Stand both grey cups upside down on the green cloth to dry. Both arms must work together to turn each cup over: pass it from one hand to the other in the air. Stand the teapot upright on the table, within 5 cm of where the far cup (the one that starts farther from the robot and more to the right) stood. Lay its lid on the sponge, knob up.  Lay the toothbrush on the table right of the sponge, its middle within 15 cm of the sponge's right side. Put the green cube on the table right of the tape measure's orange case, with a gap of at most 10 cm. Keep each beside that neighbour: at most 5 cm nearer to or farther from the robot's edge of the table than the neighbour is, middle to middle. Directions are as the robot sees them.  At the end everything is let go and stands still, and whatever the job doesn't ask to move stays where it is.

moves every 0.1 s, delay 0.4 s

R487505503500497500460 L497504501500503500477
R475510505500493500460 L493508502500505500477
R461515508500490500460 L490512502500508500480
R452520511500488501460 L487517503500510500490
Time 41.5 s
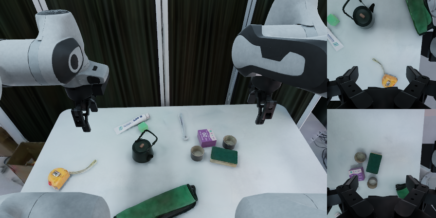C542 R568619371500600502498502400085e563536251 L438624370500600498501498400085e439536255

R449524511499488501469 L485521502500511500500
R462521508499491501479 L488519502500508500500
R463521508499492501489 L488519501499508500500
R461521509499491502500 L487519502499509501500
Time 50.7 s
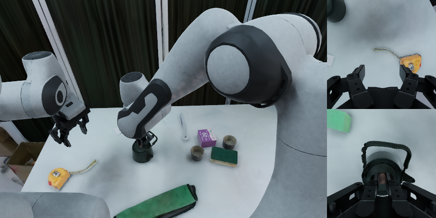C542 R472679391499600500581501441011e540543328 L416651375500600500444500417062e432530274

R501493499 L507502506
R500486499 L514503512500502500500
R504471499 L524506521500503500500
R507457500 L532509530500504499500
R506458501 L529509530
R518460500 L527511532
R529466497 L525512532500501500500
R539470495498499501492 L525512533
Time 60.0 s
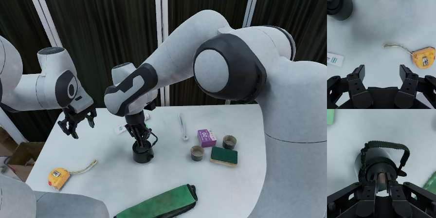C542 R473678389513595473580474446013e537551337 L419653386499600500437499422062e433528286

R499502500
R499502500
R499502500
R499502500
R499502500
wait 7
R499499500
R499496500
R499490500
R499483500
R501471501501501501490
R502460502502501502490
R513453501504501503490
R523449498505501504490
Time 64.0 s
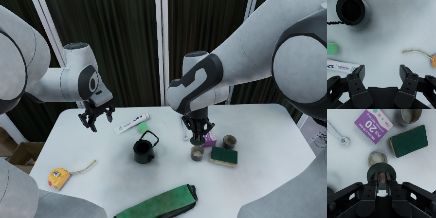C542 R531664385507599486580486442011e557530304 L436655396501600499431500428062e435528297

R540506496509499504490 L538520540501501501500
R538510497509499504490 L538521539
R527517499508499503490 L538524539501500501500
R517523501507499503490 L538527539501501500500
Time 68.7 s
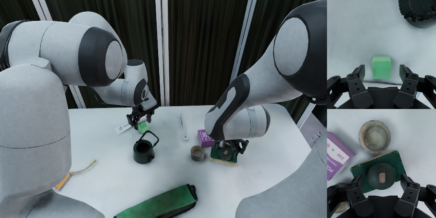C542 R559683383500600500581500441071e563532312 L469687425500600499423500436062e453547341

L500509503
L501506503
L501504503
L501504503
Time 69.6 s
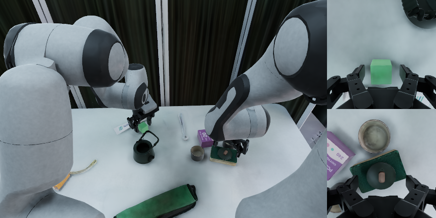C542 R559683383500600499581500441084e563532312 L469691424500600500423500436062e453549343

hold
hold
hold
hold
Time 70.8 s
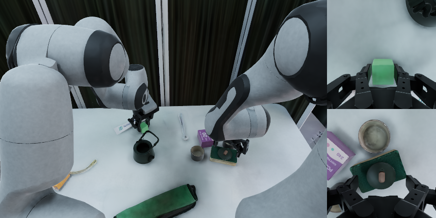C542 R559683383500600500581500441084e563532312 L469692425501600500423501436035e453550344

L500500499500500501472
hold
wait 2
L498500499
L498500499
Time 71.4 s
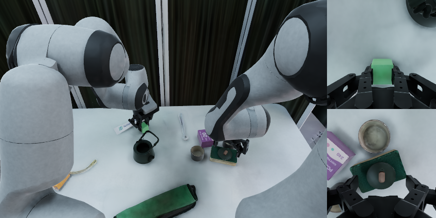C542 R559683383500600500581500441084e563532312 L469692425501600500423501436028e453550344

L498500499
L498500499
hold
hold
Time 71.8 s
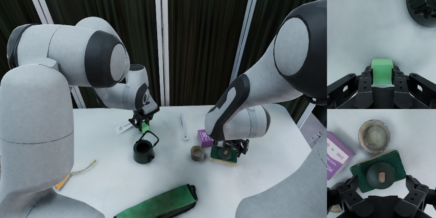C542 R559683383500600500581500441084e563532312 L469692425500600500423500436028e454550343

hold
hold
R500492500 L500486499
R500484500 L500473499500499500490
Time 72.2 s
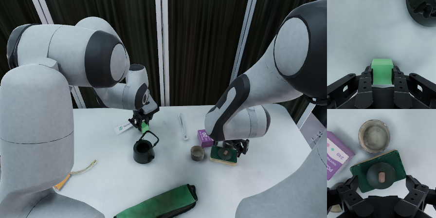C542 R559683383500600500581500441084e563532312 L469692425500600500423500436028e454550343

R499472500500503500500 L491456488500496500490
R498462498499506500500 L483442478500494499490
R493460498499508500500 L476446466500494499490
R488462498499509501500 L471455456499494499490
R483467498499509501500 L469467451499495499490
R475475499499510501500 L469477449499495499490
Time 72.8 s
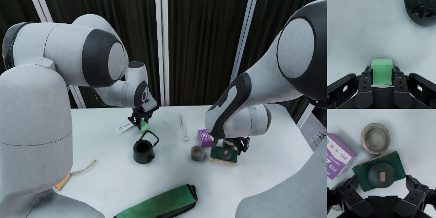C542 R559681384500600500581500441084e563531310 L469689426499600500424500435028e453548342

R470481500498510501500 L469482450500495499490
R466485501498510502500 L469484451500495499490
R464490502498510502500 L469485453501495499490
R464494503498510502500 L469486455502495499490
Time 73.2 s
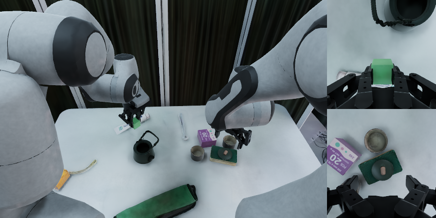C542 R559670384501600501577500436084e563529298 L461677418500600500428500430028e449539330

R464496503497510502500 L469487456503495499490
R464500503497510502500 L470489456503495499490
R463503504497510502500 L470490456503495499490
R463507505497510502500 L471491456503495499490
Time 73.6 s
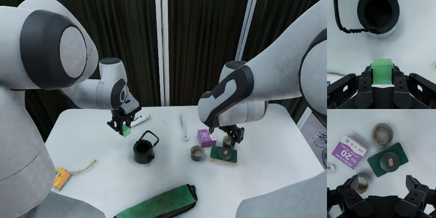C542 R551665385501600502571501430084e561528294 L451674403499600497433498426028e444534319

R465514505496510502500 L471493457504495499490
R468520506496510502500 L471494457504495499490
R470524507497510502500 L471496457504495499490
R475527507498509502500 L472502459503495499490
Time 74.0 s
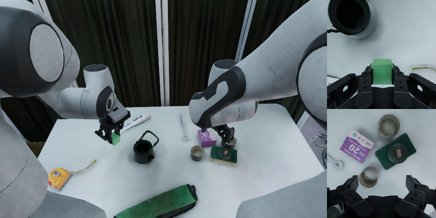C542 R543664385502600503566501425084e560528294 L442673391499600497437497423028e439530310

R480530507498509502500 L473507461503495499490
R485530506498508501500 L474512463503495499490
R488527506498506501500 L481520472503497499490
R490523506498505500500 L488524481503498499490
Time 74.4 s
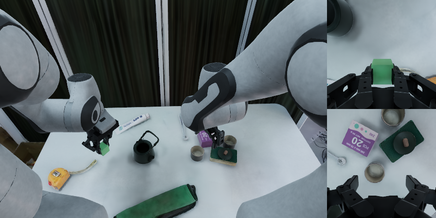C542 R536668385501600502560501420084e558529299 L432674379499600497441497419028e436529301

R491518506499504500500 L493526489
R492514507499503500500 L494525495
R493510506 L495524498
R493507506 L497521501
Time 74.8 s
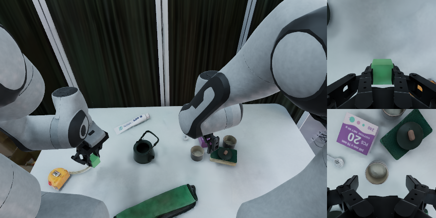C542 R533675385500600501555501417084e558530307 L426678369500600498446498416028e434528298

R494505506 L498518502
R494505506 L498515503
R494505506 L498514504
R494505505 L498510505
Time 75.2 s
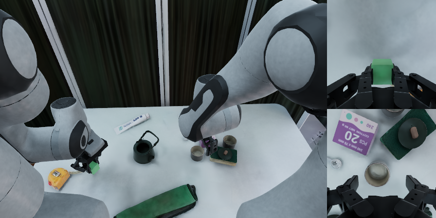C542 R533678385500600500554500416084e557531310 L424685366500600499447499415028e434529304

R495505505 L498510505
R496504503 L499510506
R497502502 L499509506
L499507506
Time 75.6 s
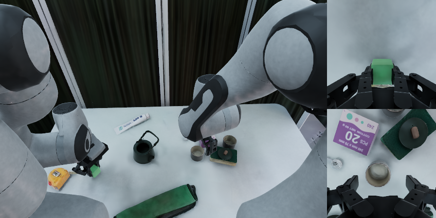C542 R532679385500600500553500415084e557532311 L424689365500600499447499415028e435530310

L498504506
R501498499 L498503506
R502498499 L498502506
R502498499 L498501505
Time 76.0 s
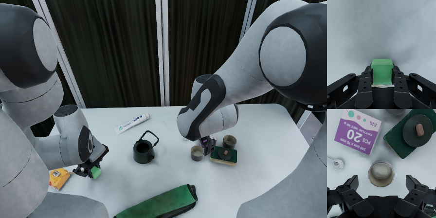C542 R531680386500600500553500415084e557532313 L424691365500600499447499415028e436531314

R501498499 L498501503
R501498499 L498501501
R501498498
R501498498
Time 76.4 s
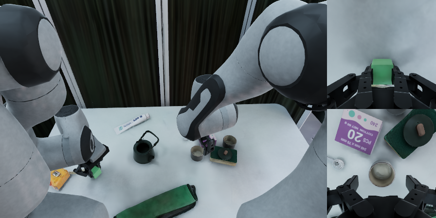C542 R531680387500600500552500415084e557532314 L424692366500600500446500416028e437532315

R501498498
R501498498
R501499498
R501499498
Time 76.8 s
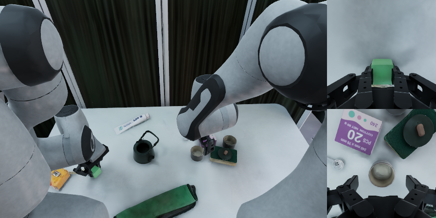C542 R531680387500600500552500415084e557532314 L424692367500600500445500416028e437532316

R501500498
R501500498
R501500498
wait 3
R499510500 L500499500500500500540
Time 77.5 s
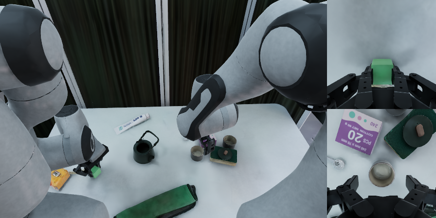C542 R531680387500600500552500415084e557532313 L424692367500600500445500416028e437532316

R498518500 L500499500500500500540
R498524501 L500499500500500500540
R496524503 L500499499500500500540
R496524504 L500499499500500500540
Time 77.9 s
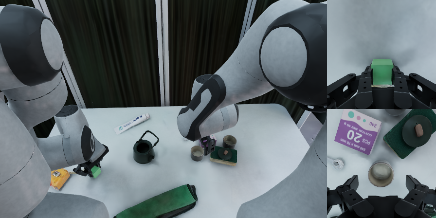C542 R531680386500600500552500415084e557532313 L424692367500600500445500416028e437532316

R496522505 L500499499500500500531
R495520506 L500499499500500500522
R495519507 L500499499500500500513
R495518507 L500499499
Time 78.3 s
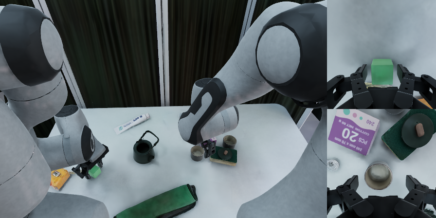C542 R532683385501600499554499416084e557533316 L424692367500600500445500416058e437532316

R495515507 L500499499
R495515508 L501499499
R495515508 L501499500
R495514509
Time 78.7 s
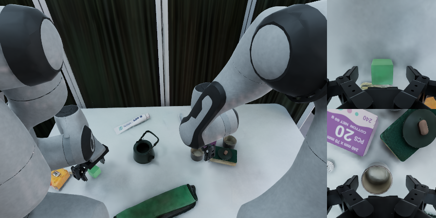C542 R532687385501600499554498416084e557535320 L424692367500600500445500416085e437532316

R495512509
R494510509
R494509509
R495508509
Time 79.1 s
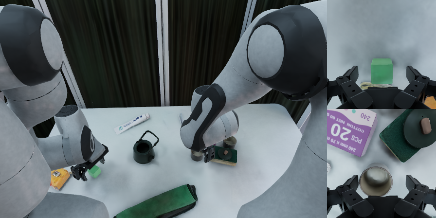C542 R532689384501600499554498416084e556536322 L424692367500600500445500416085e437532316

R496507507
R497506505
R499503503
hold
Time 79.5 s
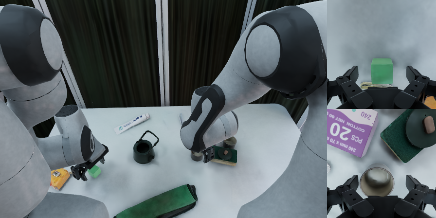C542 R532690385501600499553499415084e556536323 L424692367500600500445500416085e437532316

hold
R500498499
R500498499
R500498499
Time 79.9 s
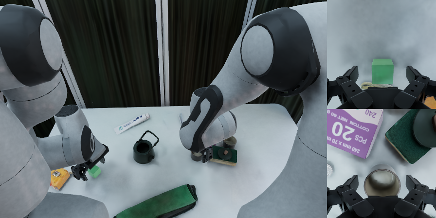C542 R531692386500600499552500415084e556538326 L424692367500600500445500416085e437532316

R500498499
R501498499
R501498499
R501498499
R501498499
R501498499500500500460
R501498499500500500460
R501498498500500500460
R501499498500500500460
R501500497500500500460
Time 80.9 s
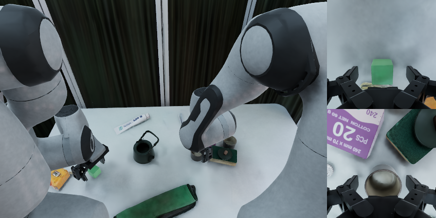C542 R531693387500600500552500415082e556538326 L424692367500600500445500416085e437532316

R501500497500500500460
R500500498500500500460
R500500499500500500460
hold
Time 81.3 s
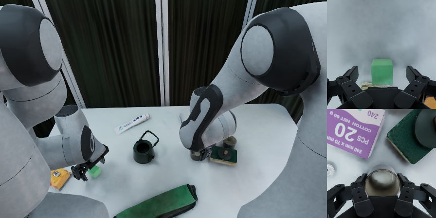C542 R531692387500600500552500415053e556538326 L424692367500600500445500416085e437532316

hold
hold
hold
hold
